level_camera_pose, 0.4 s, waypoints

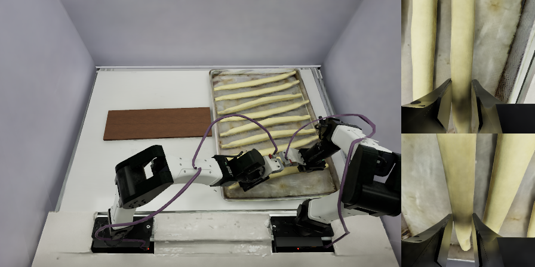R 410 823 321, -23 97 -8, -17 4 98, 26. L 199 815 270, 67 72 20, 32 -4 -95, 26. Camera 859, 1 87 50, 100 -1 0
R602706330477597492483504598026 L550704318567572520532496405026

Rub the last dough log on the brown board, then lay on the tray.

R602708329476597492482504598047 L549708317566573520532497405046
